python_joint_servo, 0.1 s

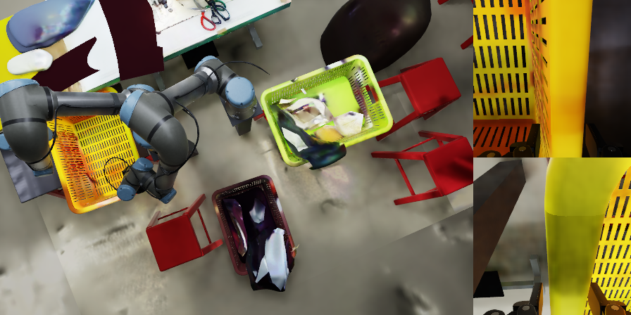R joints 27 -136 -100 -51 66 -55, -28 393 612, 47 -4 -88, 8 100 0, 46. L joints -10 -134 -104 -31 78 -95, 284 769 615, 18 -1 -98, 8 100 0, 46. Camera -306 -86 2086, 6 0 -100, -41 -91 -3
right.servo_j([0.465, -2.368, -1.751, -0.894, 1.146, -0.960])
right.gripper.move(0.046)
left.servo_j([-0.170, -2.343, -1.820, -0.547, 1.370, -1.663])
left.gripper.move(0.046)

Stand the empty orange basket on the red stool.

right.servo_j([0.464, -2.368, -1.753, -0.892, 1.145, -0.960])
right.gripper.move(0.005)
left.servo_j([-0.172, -2.345, -1.821, -0.544, 1.370, -1.665])
left.gripper.move(0.005)
